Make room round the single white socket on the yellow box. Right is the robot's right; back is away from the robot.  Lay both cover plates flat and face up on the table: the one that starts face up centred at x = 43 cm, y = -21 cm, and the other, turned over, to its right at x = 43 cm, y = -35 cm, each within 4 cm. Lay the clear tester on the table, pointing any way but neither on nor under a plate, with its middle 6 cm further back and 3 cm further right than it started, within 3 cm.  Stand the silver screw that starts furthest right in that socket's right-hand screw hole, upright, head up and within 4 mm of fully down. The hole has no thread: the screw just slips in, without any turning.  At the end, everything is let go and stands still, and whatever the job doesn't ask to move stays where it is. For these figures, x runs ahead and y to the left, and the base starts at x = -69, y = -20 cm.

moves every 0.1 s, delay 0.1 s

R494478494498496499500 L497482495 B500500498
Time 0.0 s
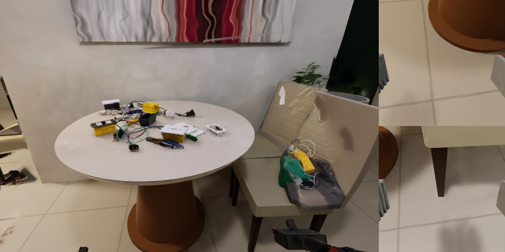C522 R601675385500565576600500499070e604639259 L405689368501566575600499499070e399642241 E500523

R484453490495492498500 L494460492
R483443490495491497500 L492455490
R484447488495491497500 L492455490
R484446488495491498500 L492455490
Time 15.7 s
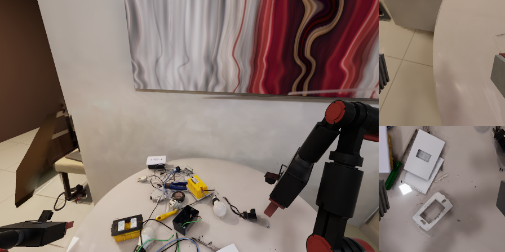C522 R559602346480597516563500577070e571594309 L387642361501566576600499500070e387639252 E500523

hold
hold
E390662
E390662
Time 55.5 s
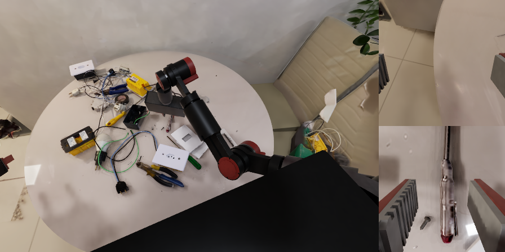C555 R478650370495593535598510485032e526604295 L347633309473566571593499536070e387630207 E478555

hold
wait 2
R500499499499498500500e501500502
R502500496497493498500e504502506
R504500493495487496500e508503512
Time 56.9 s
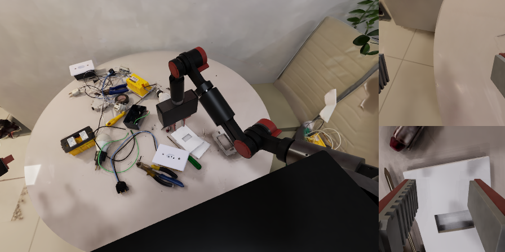C555 R490651354498600504580499560032e540607312 L347633309473566571593499536070e387630207 E478555

R511499492495490498500e507500507
R504499497498497499500e502499503
hold
hold
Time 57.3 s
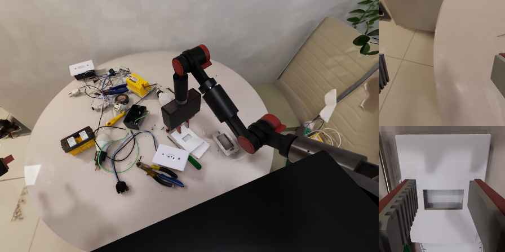C555 R493651353500600500575500566032e543607314 L347633309473566571593499536070e387630207 E478555

hold
hold
R500503500502499501512
R500507501503499503512
R499507501503499503505
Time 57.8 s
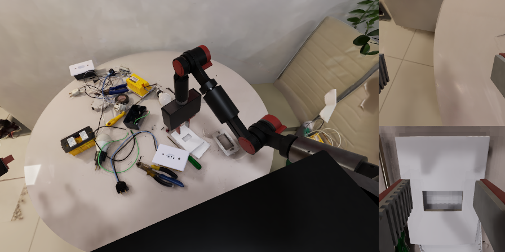C555 R493652353498600502574500567044e544608313 L347633309473566571593499536070e387630207 E478555

R500507500503499503500
R500506500503500503500
R500505500503500502500
R499504500
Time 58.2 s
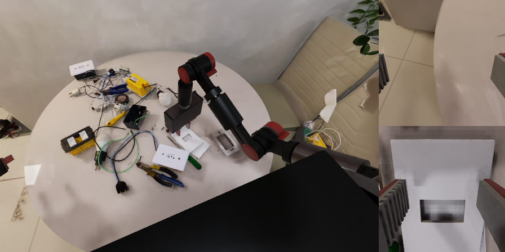C555 R492655353494600506574500567044e546612311 L347633309473566571593499536070e387630207 E478555

R500504500501500502500
R500504501502500502500
R500504501502499502500
R499504500502499502500
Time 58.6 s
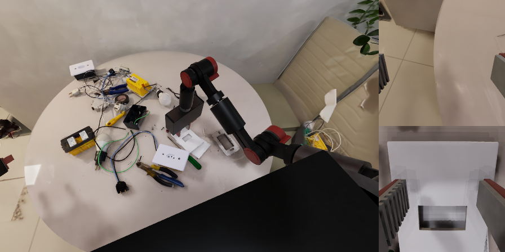C555 R492657353491599509574500568044e548615309 L347633309473566571593499536070e387630207 E478555

R500504500502500502500
R500504500502500502500
R500504500502500502500
R500504500502500502500
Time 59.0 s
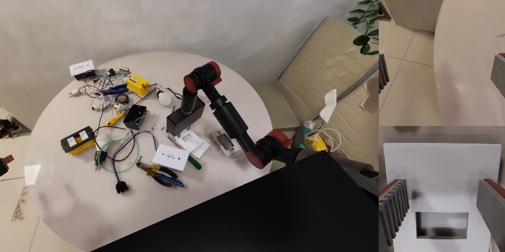C555 R492658354488598513574500568044e550617307 L347633309473566571593499536070e387630207 E478555

R500504500502499501500
R500505501502499501500
R500503500
hold
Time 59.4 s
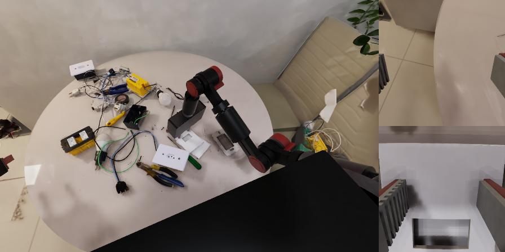C555 R492660354486598515573500568044e552619305 L347633309473566571593499536070e387630207 E478555

hold
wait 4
R501500505
R502501510
R501501507
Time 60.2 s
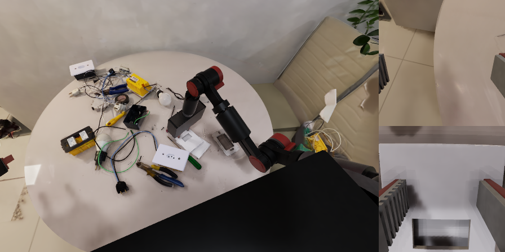C555 R492660355485598515573500569044e552619306 L347633309473566571593499536070e387630207 E478555

R501500506
R502500507
R502500506
R502500506
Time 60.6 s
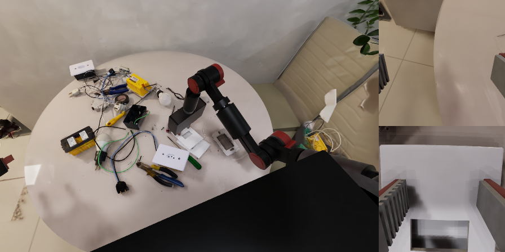C555 R493660358485598515573500568044e552618308 L347633309473566571593499536070e387630207 E478555

R501500506
R501500506
R501500505
R502500505
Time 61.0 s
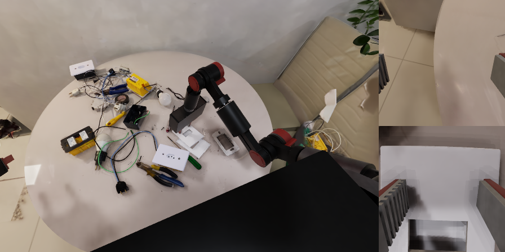C555 R493660360486598515573500569044e552617309 L347633309473566571593499536070e387630207 E478555

R501500504
R501501504
R501501504
R501501505
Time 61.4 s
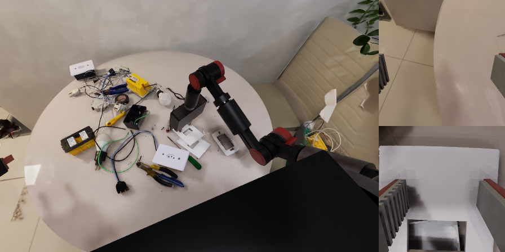C555 R493660362485598515573500568044e553616310 L347633309473566571593499536070e387630207 E478555

R501500503
R501500503
R501500504
R501500504
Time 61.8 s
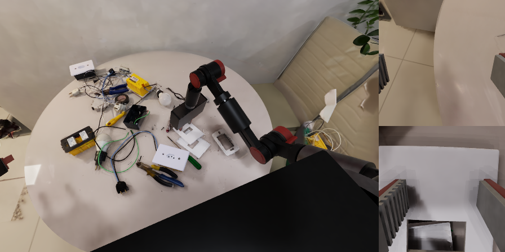C555 R494660364485598515573500568044e553616311 L347633309473566571593499536070e387630207 E478555

R501500504
R501500504
R501500503
hold
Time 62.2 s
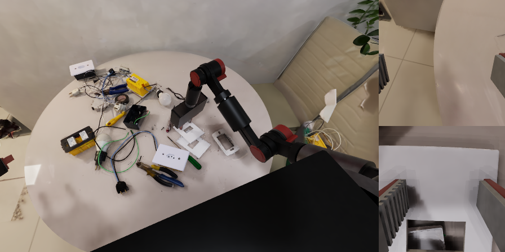C555 R494660365485598515573500568044e553615312 L347633309473566571593499536070e387630207 E478555

hold
hold
R500501500
R500500500
R500500500
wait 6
R502500505
R503500510
R503500512
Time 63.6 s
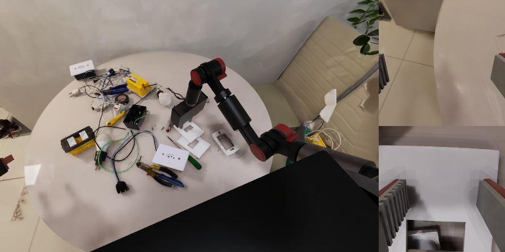C555 R494661367485598515573501568044e553615313 L347633309473566571593499536070e387630207 E478555

R503500511
R504499512
R503499512
R502499511
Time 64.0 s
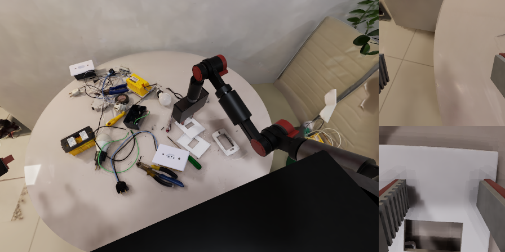C555 R496661372486598515573500568044e553613316 L347633309473566571593499536070e387630207 E478555

R502500512
R503500513
R503500512
R502501512
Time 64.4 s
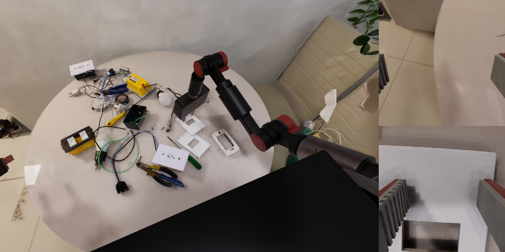C555 R497661377486598515573500569044e554611318 L347633309473566571593499536070e387630207 E478555

R502500511
R501499507
R501501507
R501502508
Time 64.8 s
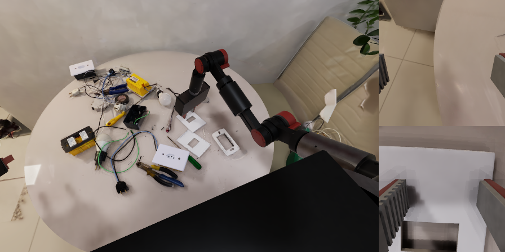C555 R497661381485598515573500569044e554608321 L347633309473566571593499536070e387630207 E478555

R501501507
R501500506
R501500507
R502500507
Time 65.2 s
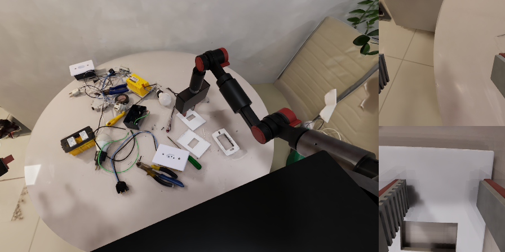C555 R498661384485598515573501568044e553607322 L347633309473566571593499536070e387630207 E478555

R502500506
R501499505e495497499
R501499504e495498499
R500500503
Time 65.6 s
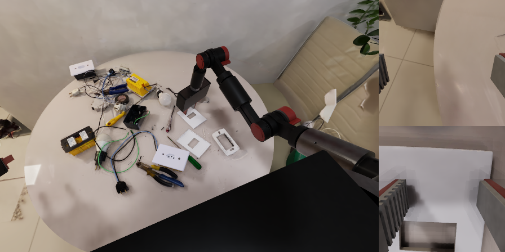C555 R499661387485598515573500568044e553605323 L347633309473566571593499536070e387630207 E478555

R500500504
R500500505
R501500504
R501500503
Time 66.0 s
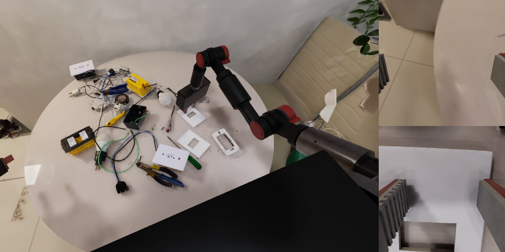C555 R498661388485598515573501568044e552604324 L347633309473566571593499536070e387630207 E478555

R501500504
R500500504
R501500504
R501500504
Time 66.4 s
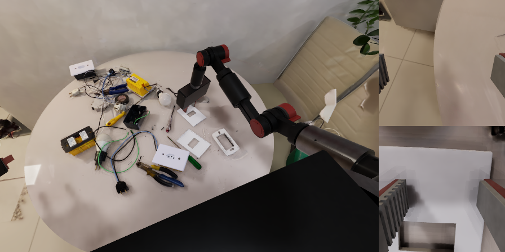C555 R499661390485598515573501568044e552603325 L347633309473566571593499536070e387630207 E478555

R501499504
R500499502
Re496500497
R500500500
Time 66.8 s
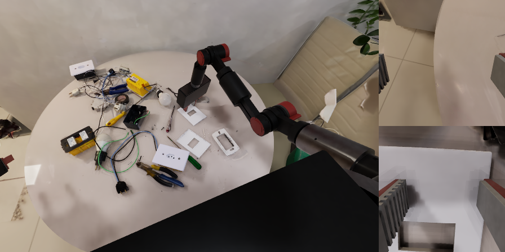C555 R499661391486598515573500568044e552603326 L347633309473566571593499536070e387630207 E478555

hold
hold
hold
hold
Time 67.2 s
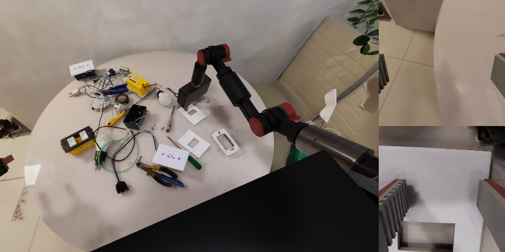C555 R499661391486598515573500568044e551603325 L347633309473566571593499536070e387630207 E478555

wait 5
R499486492
R498472484
R497473475
R496475469
